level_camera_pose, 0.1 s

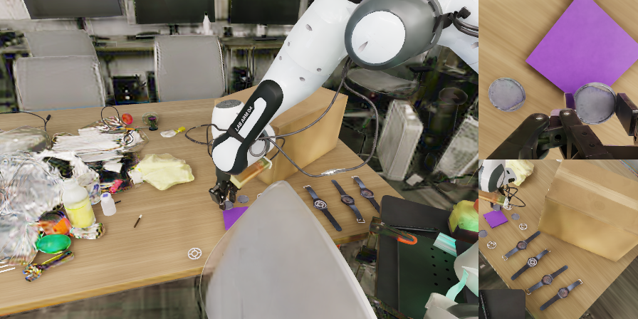R -20 649 722, -2 100 0, -64 -2 -76, 39. Camera 700, 2 55 83, 100 -3 0
R495662430498600500436498424039

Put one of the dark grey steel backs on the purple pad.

R494663433500600499441499419000
